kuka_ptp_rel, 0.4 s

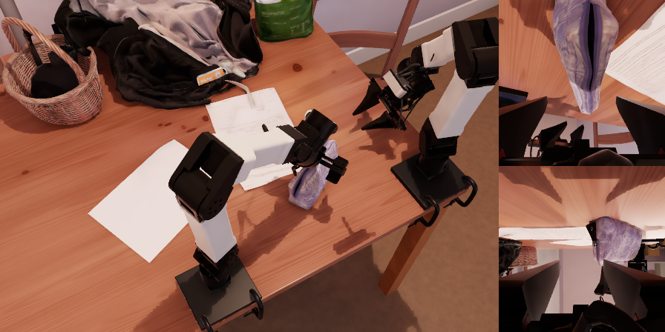R joints -20 84 29 -51 -60 -112, 177 -210 78, 14 87 -47, -99 17 2, 50. L joints -73 84 50 -23 -5 -12, 114 -29 99, 23 -49 -84, 90 44 -2, 88. Camera -439 461 1146, 49 -27 -83, -49 -87 0

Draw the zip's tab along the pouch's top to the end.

R: GRIP(49.5)
L: PTP_REL {A1 -1.00, A2 3.82, A3 -8.52, A4 11.59, A5 -0.77, A6 -0.78}
L: GRIP(87.1)
